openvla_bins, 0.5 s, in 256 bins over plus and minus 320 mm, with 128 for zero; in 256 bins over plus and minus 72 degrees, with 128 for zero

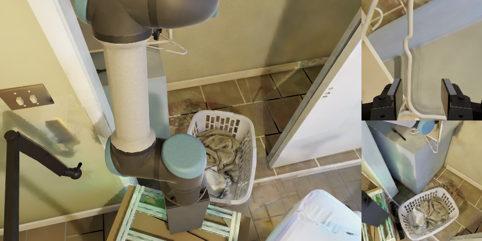R -95 -363 1095, -17 41 89, -24 86 -45, 36. Camera 1645, 0 -56 -83

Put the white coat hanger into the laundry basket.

128 127 131 128 130 131 108
